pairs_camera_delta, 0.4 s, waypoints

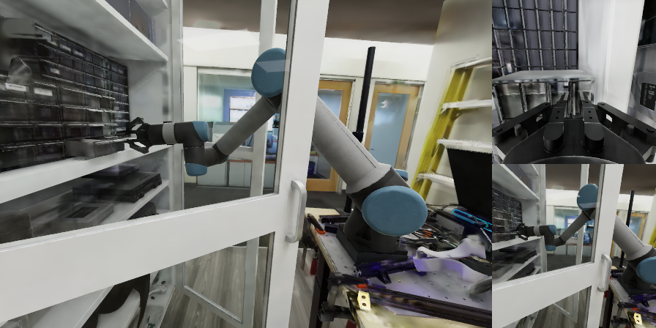R -437 -95 698, -100 8 -1, 7 98 20, 15. Camera 121, 6 -98 -20

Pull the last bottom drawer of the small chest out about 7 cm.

position x=-13 y=+0 z=+1 rotation rx=+0.0 ry=+0.0 rz=-0.1 grip=-15
